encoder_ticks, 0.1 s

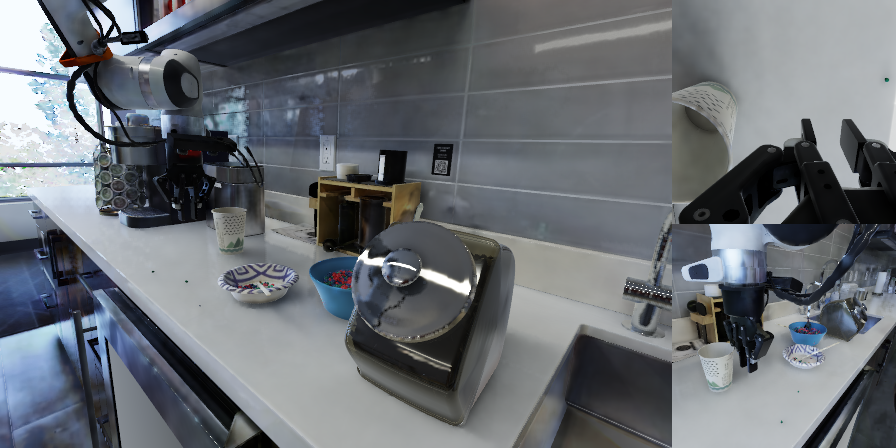R joints 4 9 21 -117 -5 124 -46, 520 228 117, -2 -1 -100, -95 30 2, 26. Camera -6 -442 280, 86 46 -22, 48 -88 3
2091,2148,2282,717,1993,3456,1520,26

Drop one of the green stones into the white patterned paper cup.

2098,2083,2292,598,2021,3531,1542,27
